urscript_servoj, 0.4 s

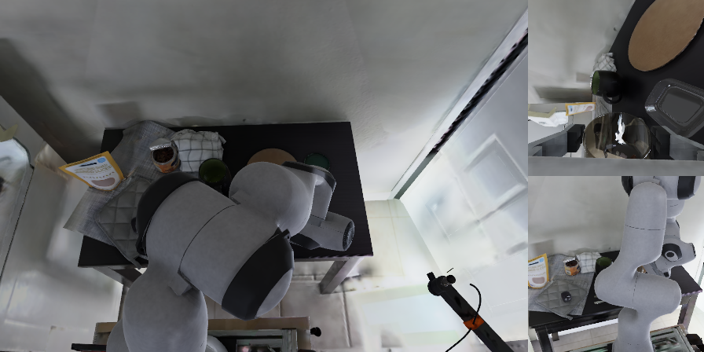R joints -30 17 -11 -143 70 115 -28, 382 -151 141, 42 72 -55, -21 -51 -84, 72. Camera 1 -162 1105, 46 0 -89, 0 -100 0
servoj([-0.5181, 0.2976, -0.1891, -2.4975, 1.2295, 2.0021, -0.4835])
rq_move(19)

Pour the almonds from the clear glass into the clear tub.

servoj([-0.5190, 0.2980, -0.1941, -2.5019, 1.2305, 1.9896, -0.4889])
rq_move(55)
